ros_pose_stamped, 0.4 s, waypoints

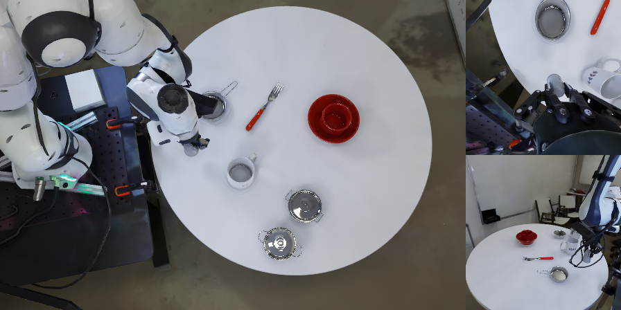R 345 -10 115, 2 -3 -100, 84 -55 3, 36. Camera 399 -397 1415, 5 25 -97, 98 -19 0
pose: {position: {x: 0.3451, y: -0.0102, z: 0.1155}, orientation: {x: 0.880, y: 0.475, z: 0.002, w: 0.017}}
gripper: {position: 0.0364}

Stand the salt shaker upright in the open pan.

pose: {position: {x: 0.3740, y: 0.0438, z: 0.1191}, orientation: {x: 0.882, y: 0.470, z: -0.001, w: 0.000}}
gripper: {position: 0.0000}
